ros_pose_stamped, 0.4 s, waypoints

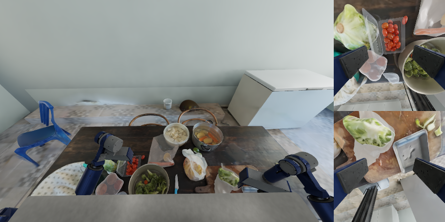R 281 -446 165, 3 -6 -100, -38 -92 4, 86. L 426 259 185, 14 -1 -99, -7 -100 0, 86. Base. Camera 115 -2 858, 76 -1 -65, -1 -100 0
right_pose: {position: {x: 0.2807, y: -0.4459, z: 0.1646}, orientation: {x: 0.980, y: -0.196, z: 0.022, w: 0.024}}
right_gripper: {position: 0.0858}
left_pose: {position: {x: 0.4262, y: 0.2590, z: 0.1854}, orientation: {x: 0.997, y: -0.036, z: 0.069, w: 0.000}}
left_gripper: {position: 0.0860}
base: {forward: 0.0000, left: 0.0000, turn_left: 0.000}

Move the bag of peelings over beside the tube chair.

right_pose: {position: {x: 0.3260, y: -0.3626, z: 0.1937}, orientation: {x: 0.991, y: 0.093, z: 0.067, w: 0.075}}
right_gripper: {position: 0.0860}
left_pose: {position: {x: 0.4262, y: 0.2589, z: 0.1854}, orientation: {x: 0.997, y: -0.036, z: 0.069, w: 0.000}}
